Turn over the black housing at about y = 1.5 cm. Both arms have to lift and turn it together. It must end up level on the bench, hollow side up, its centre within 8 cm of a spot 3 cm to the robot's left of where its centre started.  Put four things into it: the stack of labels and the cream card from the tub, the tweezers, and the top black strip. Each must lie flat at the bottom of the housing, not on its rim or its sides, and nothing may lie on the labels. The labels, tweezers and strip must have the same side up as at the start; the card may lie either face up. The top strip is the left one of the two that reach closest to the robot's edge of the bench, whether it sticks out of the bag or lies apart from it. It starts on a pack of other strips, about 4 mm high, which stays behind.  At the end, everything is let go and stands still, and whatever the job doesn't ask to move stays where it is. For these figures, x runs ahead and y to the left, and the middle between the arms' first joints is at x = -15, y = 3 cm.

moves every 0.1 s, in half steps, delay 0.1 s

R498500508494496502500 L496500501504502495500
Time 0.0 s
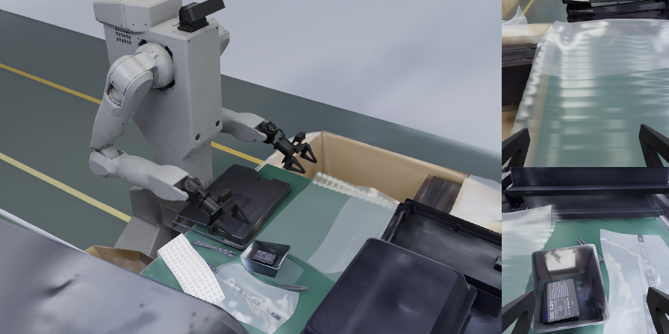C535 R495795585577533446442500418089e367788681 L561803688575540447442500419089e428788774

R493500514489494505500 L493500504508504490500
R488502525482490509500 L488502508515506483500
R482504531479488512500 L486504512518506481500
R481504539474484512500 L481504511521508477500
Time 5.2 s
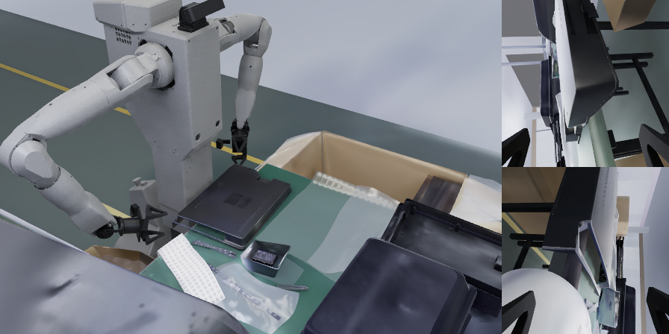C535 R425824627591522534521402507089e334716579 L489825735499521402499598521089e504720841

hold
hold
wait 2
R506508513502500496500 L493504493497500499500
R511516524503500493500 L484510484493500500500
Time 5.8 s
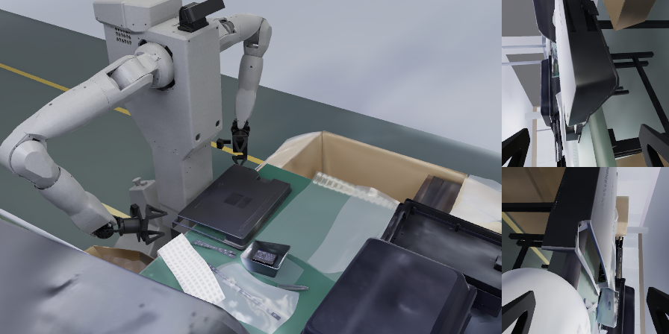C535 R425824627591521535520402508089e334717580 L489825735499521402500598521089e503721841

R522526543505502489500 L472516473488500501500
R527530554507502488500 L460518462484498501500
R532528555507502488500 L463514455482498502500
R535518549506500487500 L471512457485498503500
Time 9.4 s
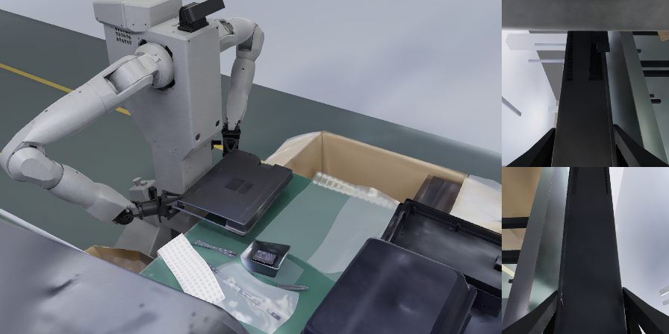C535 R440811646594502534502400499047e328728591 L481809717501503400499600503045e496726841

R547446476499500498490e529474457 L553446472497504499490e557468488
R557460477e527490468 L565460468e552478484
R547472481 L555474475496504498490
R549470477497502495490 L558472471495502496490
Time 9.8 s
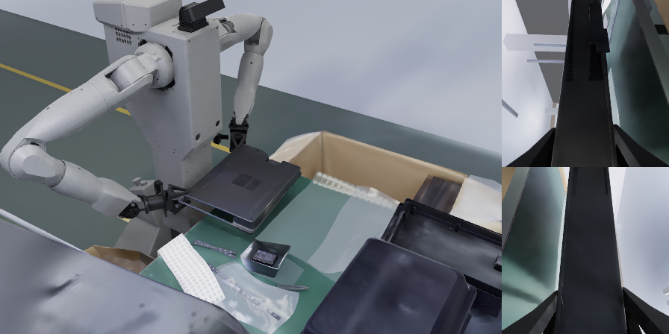C535 R448803642594503534504400498047e332724584 L489801713499503400497600503045e506720840

R554472476502502499490 L561474469497502499490
R562472473500502500490 L570472468498502501490
R568464469498502497490 L578464462
R567466470501502497490 L575466462497502499490
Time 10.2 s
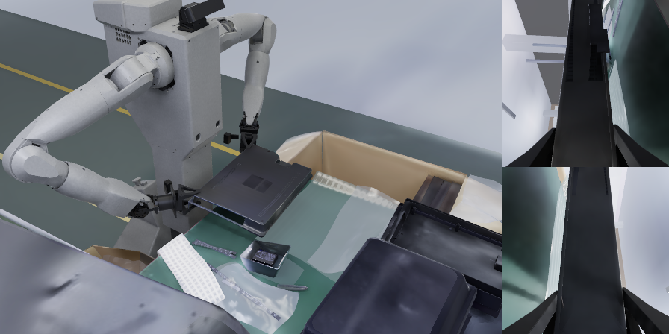C535 R458800637594505533506400497047e334725583 L500798707497504400495600504045e509719838

R564468469502502499490 L571468462
R544472480 L552474473
R544472480499502498490 L554472473496502498490
R554472476 L561474469499502503490
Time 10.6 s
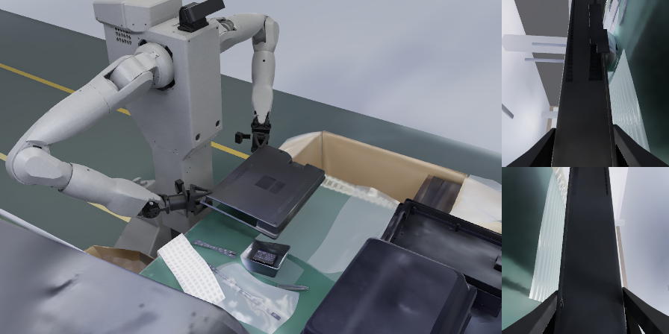C535 R468796632595506532507400496047e336728582 L511795702496505400493600505045e513719837

R565466468502502499490 L575466462
R549468477 L558470471
R544468480500502500490 L552470473497500499490
R549466477502502503490 L558466468501500504490
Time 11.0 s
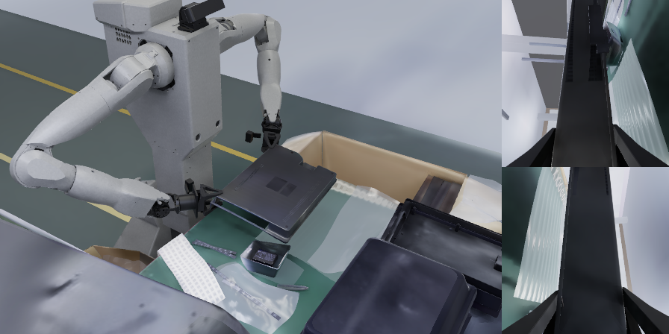C535 R478793627595508531510401495047e338732582 L521792696494507400491599507045e515720835

R562456471504502502490 L573458461501500504490
R548458478 L558462471e501516494
R554448476502500503490 L565450468501500504490e509506492
R568436472508500512490 L578442462506500516490
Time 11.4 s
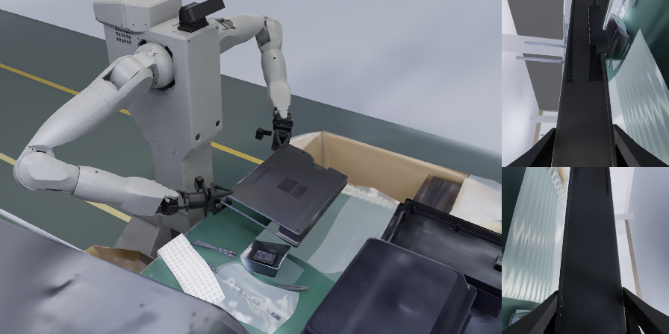C535 R487788622595511529514401491047e342734581 L532786691492510401487599511045e517721833

R578408465511502517490e530506480 L588418456508500519490
R579384464512502514490e532502476 L596392450506500516490
R565384468517502518490 L584392453512500521490
R558388471519502521490 L572398457513502523490
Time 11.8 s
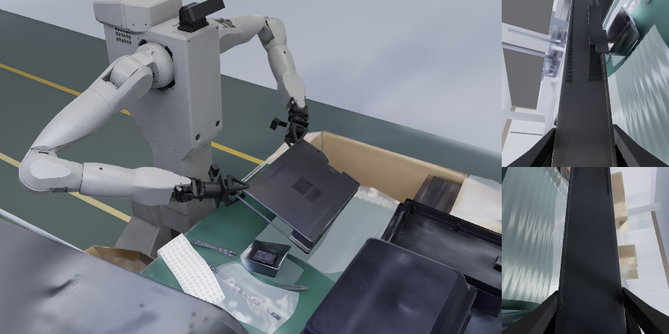C535 R500776615592526530532407481047e347735577 L545775683488518402470593521044e521721831

R538416482508502509490 L549422469506500513490
R535412484509502511490 L546418472507500514490
R532418483515502519490 L543424474514500522490
R529422486509500511490 L538434477507498514490
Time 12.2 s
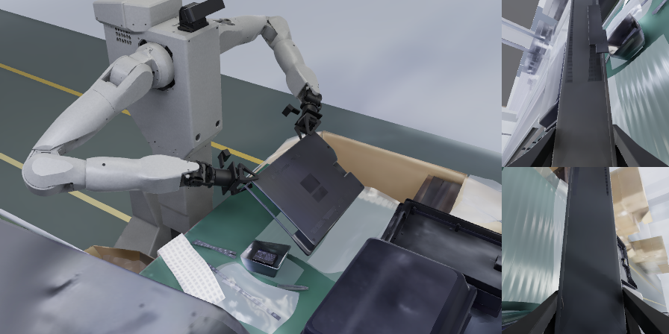C535 R506763611587537533547417470047e353733573 L553763678483527405455583532044e526719828

R530418484506502506490 L540420478507498514490
R519444492508500509490 L527452489508498512490
R522438490507500510490 L532440486510496515490
R519442492507500507490 L526454488505496511490
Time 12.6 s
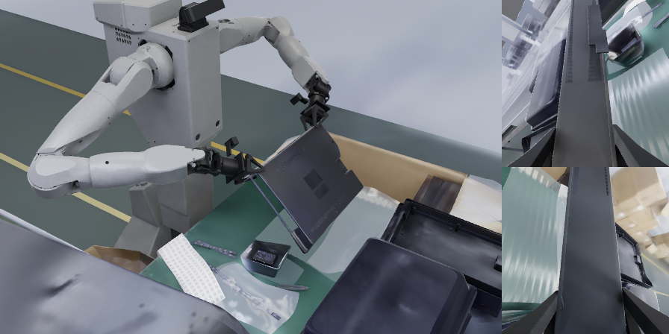C535 R510753609582545535556426464047e359734570 L557753675479532408446575539044e529720826

R521434491509500511490 L527444487510496515490
R516446494508500509490 L523460492505496511490
R518440495508500509490 L527448489509496513490
R514450496507500507490 L522462493507496510490
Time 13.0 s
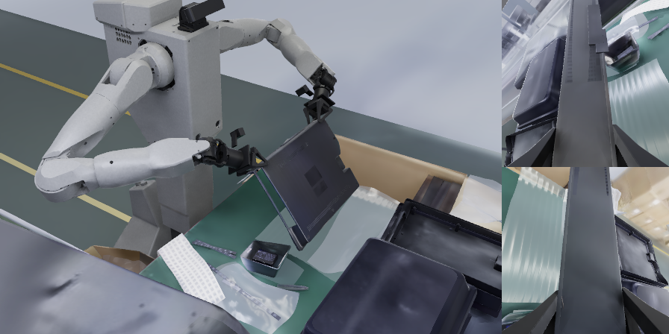C535 R512745607576551539564435459047e365736567 L559746674475537410438565544044e531721823

R515446497511500512490 L522454493510496515490
R512456499508500509490 L518468495505496511490
R512450499511500512490 L521460496510496515490
R511458498507500507490 L518470495507496510490
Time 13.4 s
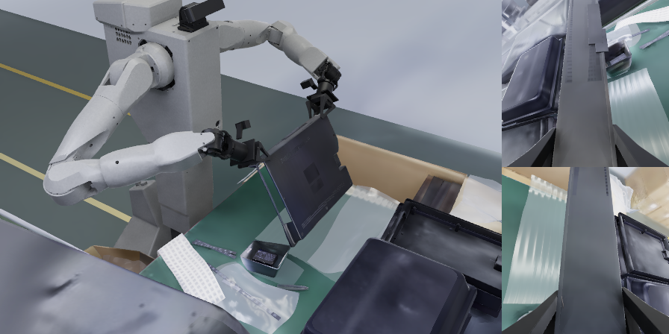C535 R513739607570557543571447454047e372737565 L560741673471541414431553549044e533723820

R512452499511500512490 L518464495510496515490e513518477
R512452499517502522490 L518464498516496523490
R513448501521500527490e570510487 L518464498518496531490
R514448500519500525490 L519462497517496529490
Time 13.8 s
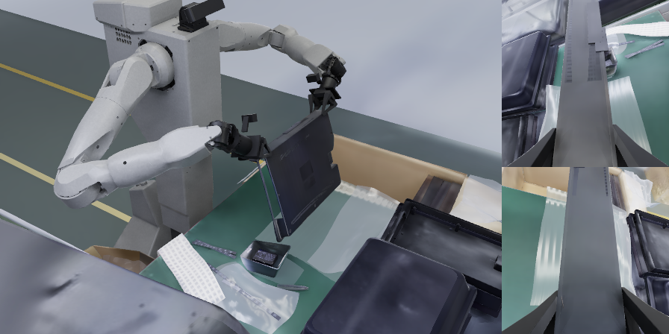C535 R514734607560563550579466449047e381738563 L561736674464545419423535554044e536726816

R514460503519502525490 L518472502519496528490
R512468507519502525490 L515480504519496528490
R507478507519500525490 L512490507520496530490
R506484508521500527490 L510496508520496530490
